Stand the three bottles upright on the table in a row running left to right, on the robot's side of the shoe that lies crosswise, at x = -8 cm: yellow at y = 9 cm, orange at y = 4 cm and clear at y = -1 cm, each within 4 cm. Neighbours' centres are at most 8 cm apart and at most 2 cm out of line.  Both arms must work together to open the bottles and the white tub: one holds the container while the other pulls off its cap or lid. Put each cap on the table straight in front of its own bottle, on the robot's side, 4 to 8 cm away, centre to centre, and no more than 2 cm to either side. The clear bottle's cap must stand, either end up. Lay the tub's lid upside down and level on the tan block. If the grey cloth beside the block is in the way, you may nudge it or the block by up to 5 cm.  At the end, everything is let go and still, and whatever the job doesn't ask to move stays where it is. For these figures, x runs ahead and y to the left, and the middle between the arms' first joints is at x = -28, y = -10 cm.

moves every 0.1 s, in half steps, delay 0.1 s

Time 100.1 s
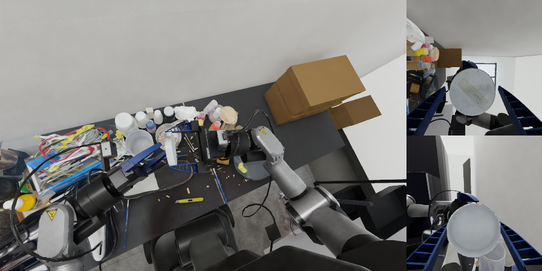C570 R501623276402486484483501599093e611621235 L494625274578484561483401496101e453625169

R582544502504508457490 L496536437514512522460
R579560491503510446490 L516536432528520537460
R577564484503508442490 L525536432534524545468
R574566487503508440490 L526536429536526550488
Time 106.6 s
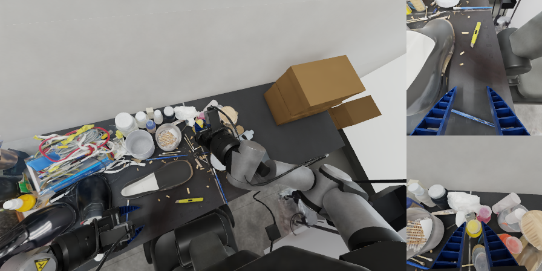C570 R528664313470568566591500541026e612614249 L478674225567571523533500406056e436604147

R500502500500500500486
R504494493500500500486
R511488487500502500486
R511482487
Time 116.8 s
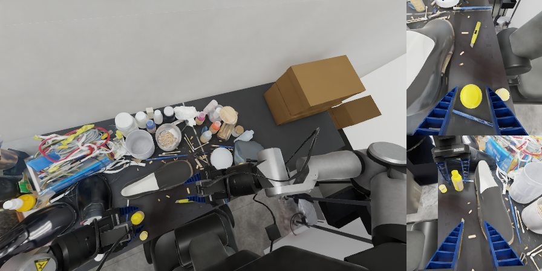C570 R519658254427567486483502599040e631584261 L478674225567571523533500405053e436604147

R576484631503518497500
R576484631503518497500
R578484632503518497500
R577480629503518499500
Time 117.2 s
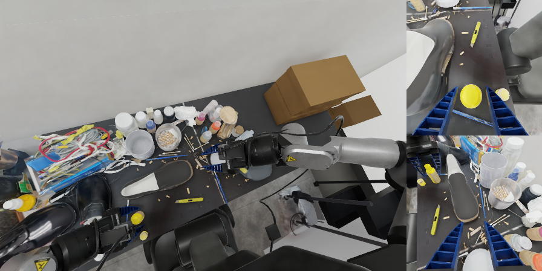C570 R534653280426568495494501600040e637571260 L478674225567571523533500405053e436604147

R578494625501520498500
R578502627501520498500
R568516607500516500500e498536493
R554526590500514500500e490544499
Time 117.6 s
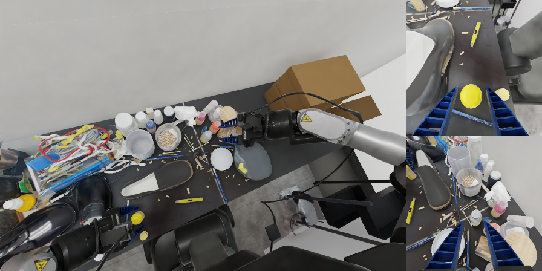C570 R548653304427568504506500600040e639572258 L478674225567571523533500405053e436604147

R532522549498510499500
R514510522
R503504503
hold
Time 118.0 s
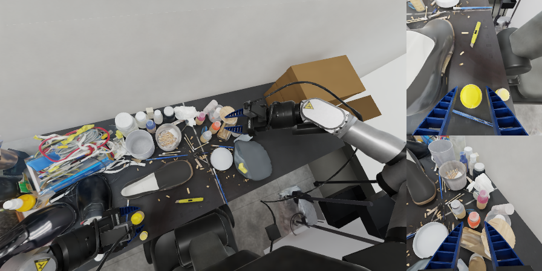C570 R553656311427568507510500599040e638576258 L478674225567571523533500405053e436604147

hold
hold
R494508500
R487516502
R474532502
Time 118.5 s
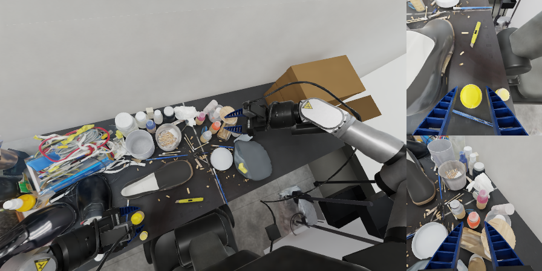C570 R552657311427568507510501599040e637577258 L478674225567571523533500405053e436604147

R463542504
R465538503
R473528504
R489516503500500500468
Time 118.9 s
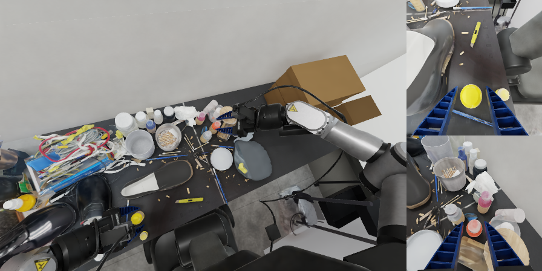C570 R545665312427568507510501599040e633583260 L478674225567571523533500405053e436604147

R496506501500500500468
R501502503500500500481
R500500500500500500486
R500488500500500500486
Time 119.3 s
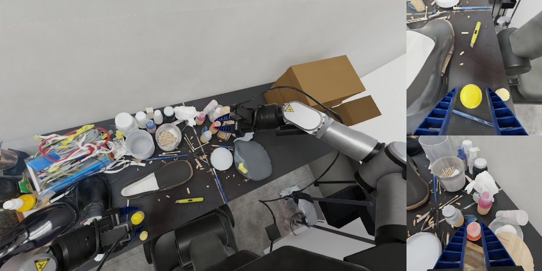C570 R544665312427568507510501600024e632584261 L478674225567571523533500405053e436604147

R502476501500500500486
R503440503
R501412503
R499396504
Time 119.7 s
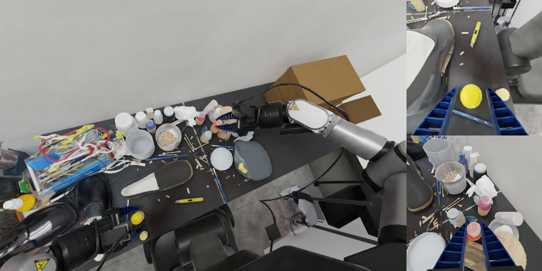C570 R545655312427568507510502599024e634578261 L478674225567571523533500405053e436604147

R499396502
R499420502e515466492
R499444502e511482493
R500476500
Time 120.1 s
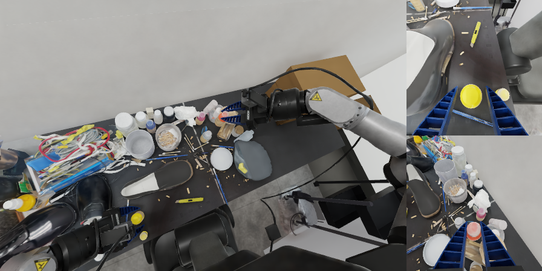C570 R544639312427568507510501600024e637570260 L478674225567571523533500405053e436604147

R502492501
hold
hold
R499498491500498500490
R494498481500494500490
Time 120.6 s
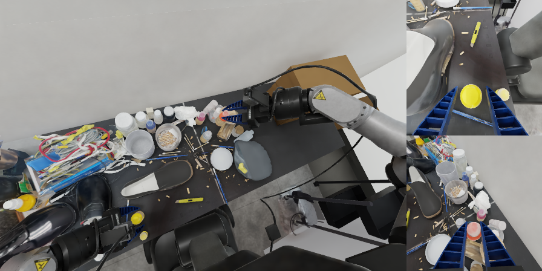C570 R544638312427568506510501600024e638569260 L478674225567571523533500405053e436604147

R479500442500486500490
R467500409500480500490
R457504382500478500490
R454504373501478498490
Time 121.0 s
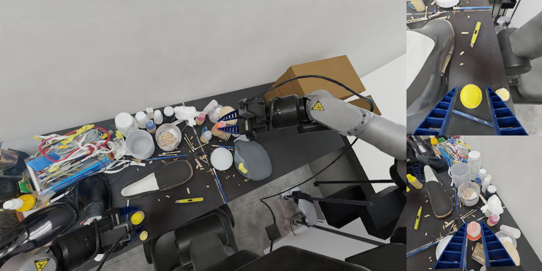C570 R538638296426568498498500600024e639568259 L478674225567571523533500405053e436604147

R452520366498476499490
R451534368500474500490e493534502
R450542365498476499490e485550506
R447540362497476503490
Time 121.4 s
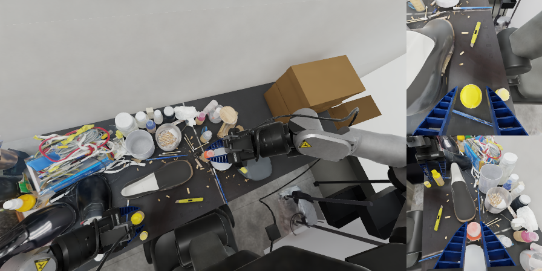C570 R530643273429569488483499599024e638571259 L478674225567571523533500405053e436604147

R447524362497476503490
R445508361497476501490
R424496375499476502490
R405494386499478502490
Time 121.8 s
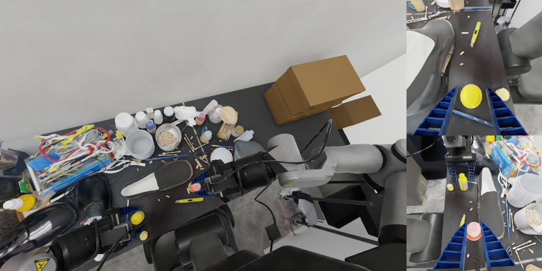C570 R516648244432569475466501594024e627584263 L478674225567571523533500405053e436604147

R391500417499486502490
R385508440499494502490
R394536458e391582487 L515498505
R406558460e406576471 L528498509
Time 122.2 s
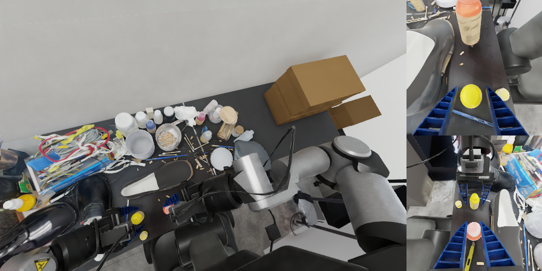C570 R494651231432568472461499592024e608600265 L478674225566571523533499406053e437605147

R442568472 L543496516
R470564484 L549498518
R489548494 L542496514
R497530495 L532496511
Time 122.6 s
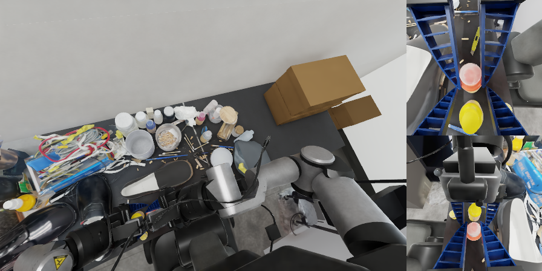C570 R486663228433568471461500592024e597608261 L486674228567571523533499406053e438607149

R501514498 L516498508
R501506498 L509498503
L504498501502500501470
L504498501503500499470
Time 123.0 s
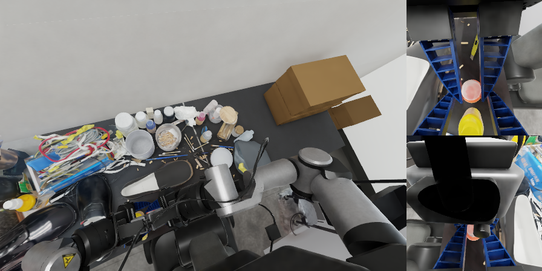C570 R486665228433568471461500592024e597609260 L488674229566571523533500406041e438608149

L504498501501500498483
L504498501500500500489
L501498503500500500489
L501498503500500500489
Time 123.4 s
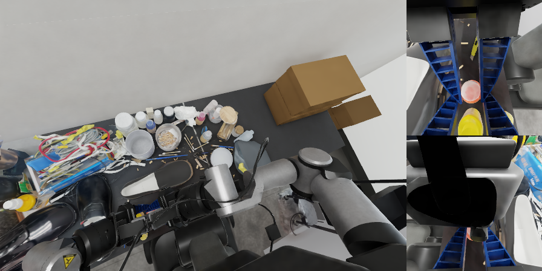C570 R486665228433568472461500592024e597609260 L488674229566571523533500406035e438608149

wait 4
R501496498
R501492498
R499472497
R499452497
R497448497 L496504499
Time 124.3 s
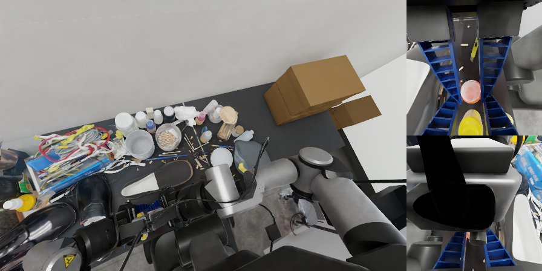C570 R486662228434569472461500592024e597609261 L489673229567571523533500405035e438608149

R497456497 L496504499
R501480503
R501496509 L499502496
R504502508 L499502496
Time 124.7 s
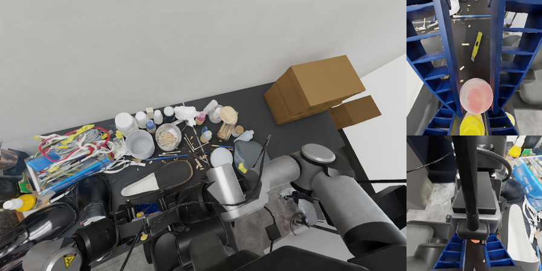C570 R485656227432568471460500592024e597607262 L489673229566571523533500406035e438608149

R502502507
R502502507
R502502507
R503502505
R503502505
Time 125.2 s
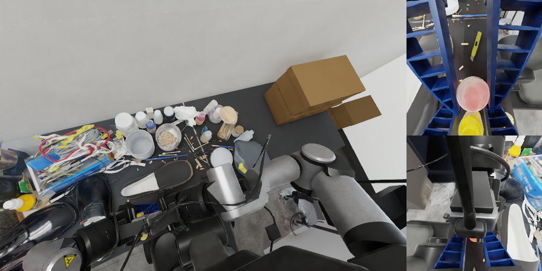C570 R485656227433568471461500592024e597607262 L489674229567571523533500406035e438608149

hold
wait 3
R505500485
R510500470
R525500432
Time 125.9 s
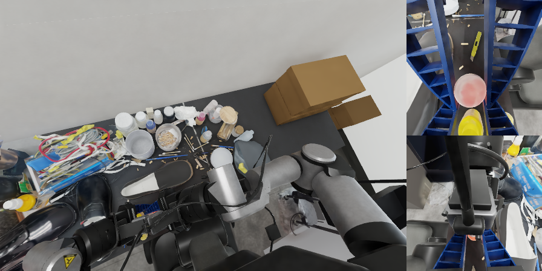C570 R486656227433568472461499592024e597608262 L489674229567571523533500406035e438608149

R533498408
R526510422
R513522456
R506556483498502499490
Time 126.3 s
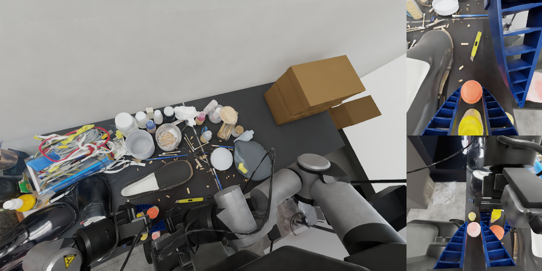C570 R491658214433568472461499592024e600613255 L489674229567571523533500406035e438608149

R501582490498504499490
R504596493496506499490
R503592492496506499490e511528453
R504570493e506522464
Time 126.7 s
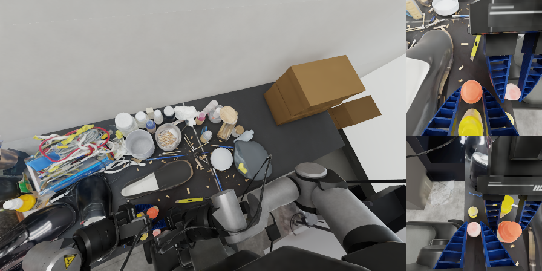C570 R491675213431568474464499593024e602617249 L489674229567571523533500406035e438608149

R503546492
R499520496500502500514
R500508494500502500513
R498500493497500501509
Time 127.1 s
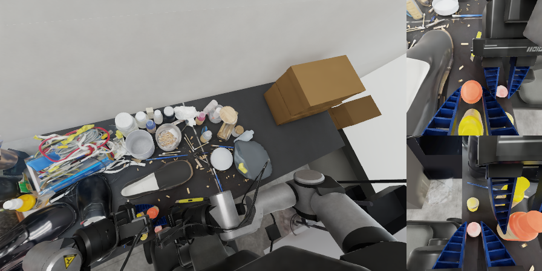C570 R492682213432568475465500594030e603619245 L489674229567571523533500406035e438608149

R497498495
hold
hold
hold
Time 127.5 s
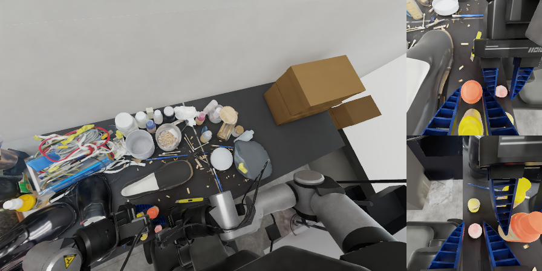C570 R491681213431568474465500594035e605619246 L489674229567571523533500406035e438608149

R518492504
R535482510
R569466534501502498500 L500500500500500500519
R592452554500504500500 L500500500500500500519
R585448587502510501500 L500500500500500500513
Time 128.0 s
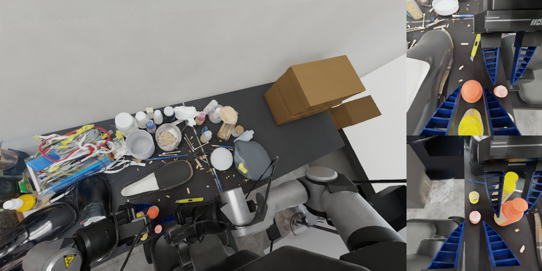C570 R501676217431568474466501594035e612614248 L489674229567571523533500406046e438608149

R566448611503516499500
R557438627502520501507
R557432633502520501507
R558446635504520499500
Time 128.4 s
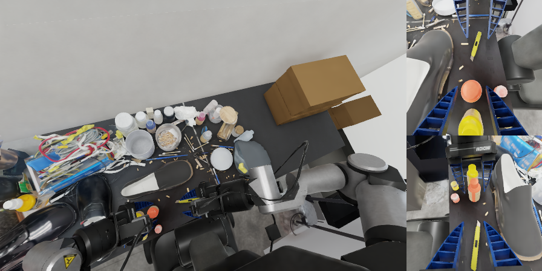C570 R517663241429568483479503598041e629594256 L489674229567571523533500406053e438608149

R556458637504520499500e542408512
R558470635503520499500
R557472639504520499500
R559476638504522499500
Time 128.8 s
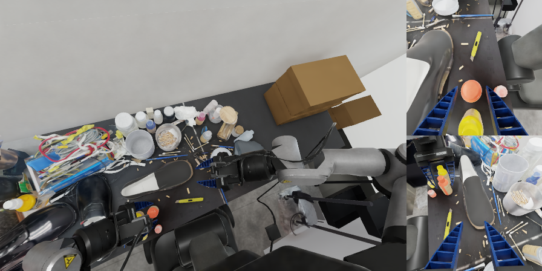C570 R526656264427568491490502599041e637578259 L489674229567571523533500406053e438608149

R562480637503522499500
R557496631503520499500
R557512627503520499500
R540518587500516500500
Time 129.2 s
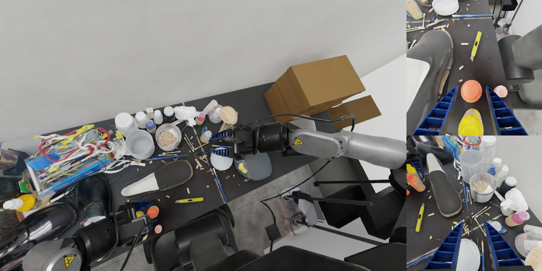C570 R540654293427568504505500600041e639572258 L489674229567571523533500406053e438608149

R524516554500512500500
R509508522
R502502507
hold
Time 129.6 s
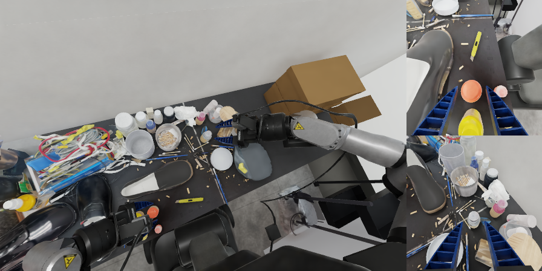C570 R543656300427568508510500599041e639574258 L489674229567571523533500406053e438608149

hold
R493508502
R487514502
R473530504
R464540507
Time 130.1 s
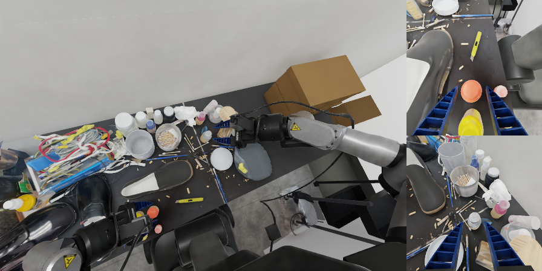C570 R541659300427568507510500599041e637576259 L489674229567571523533500406053e438608149

R465536503
R473526504
R486514504500500500467
R495504503500500500467
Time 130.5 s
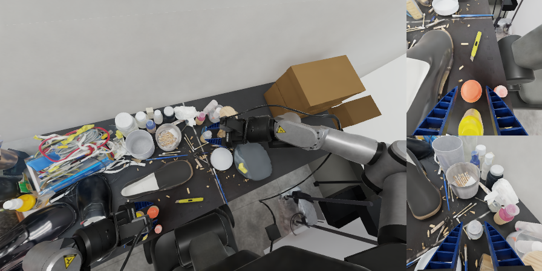C570 R535665301427568507510500599035e633582261 L489674229567571523533500406053e438608149

R499500504500500500480
R499500502500500500486
R499482502500500500486
R500466500500500500486
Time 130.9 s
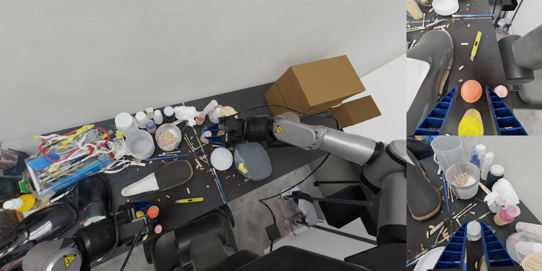C570 R535665301427568507510501599024e632581261 L489674229567571523533500406053e438608149

R501440503
R501424503
R498448506
R499482504
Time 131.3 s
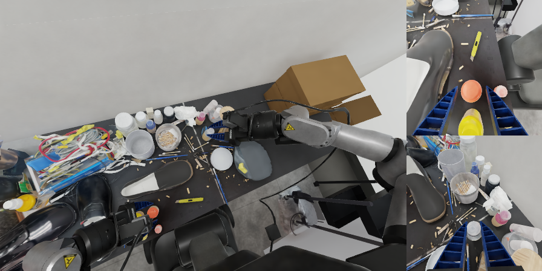C570 R535654301427568507510501599024e635575262 L489674229567571523533500406053e438608149

hold
hold
R497494489500496500490
R494490479500492500490
R484478442500480500490
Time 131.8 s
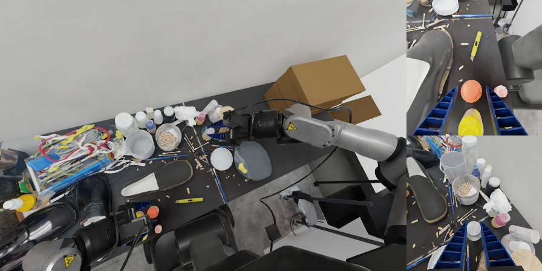C570 R534653299427568506508501600024e635574262 L489674229567571523533500406053e438608149

R472468408500470500490
R463472384502466501490 L500498500
R461482375502466501490 L500496500
R460492367499466502490 L500482500
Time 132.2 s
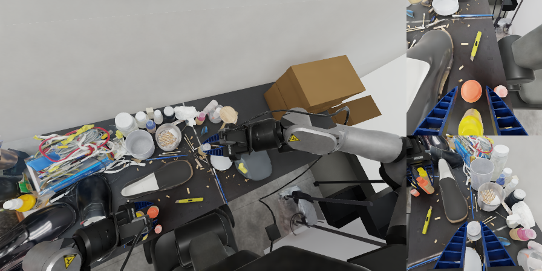C570 R528648277428569489485500599024e635573262 L489674229566571523533500406053e438607149

R458494366497464501490e482530509 L502470501
R457496363497468501490e475538511 L507470504
R453494364499474502490 L515476505
R436504371497482501490 L525486508
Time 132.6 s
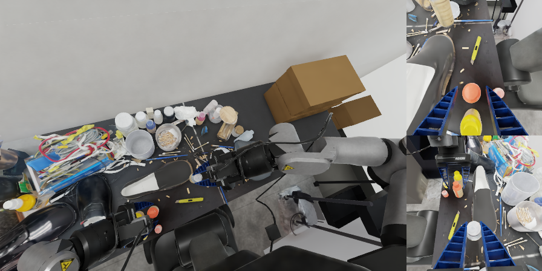C570 R521648254432569475466500594024e630578264 L490669229567571523534499406053e437606149

R414510385499490502490 L534494513
R408536416 L542498514
R411556445e414598486 L542498514
R443566475e444574477 L538510513
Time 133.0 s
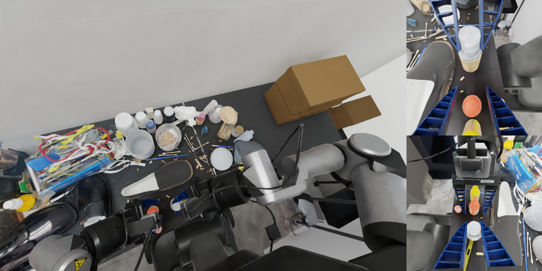C570 R504653235433568472460499592024e616592267 L496668231566571523533499406053e438609151

R468560483 L534522511
R489546494 L521528507
R497530495 L509526503
R499514497 L502516501
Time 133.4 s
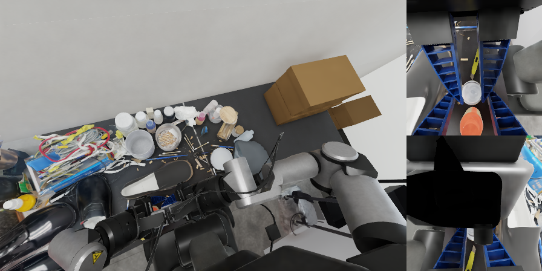C570 R498664232433568471460500592024e609602263 L501672233566571523533500406053e441612153

R499506497 L502506501
L502500501501500498470
L504500501501500498470
L502500501500500500483
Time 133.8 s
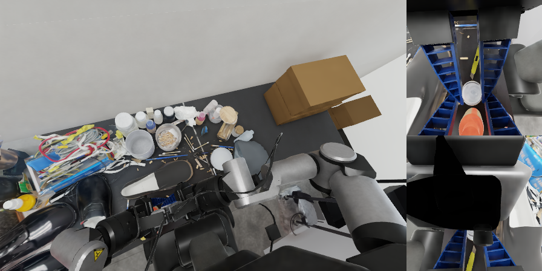C570 R498665232433568471460500592024e609603263 L501674233567571523533500406036e441613154

L502500501500500500488
L502500501502500501488
L502498501502500501488
hold
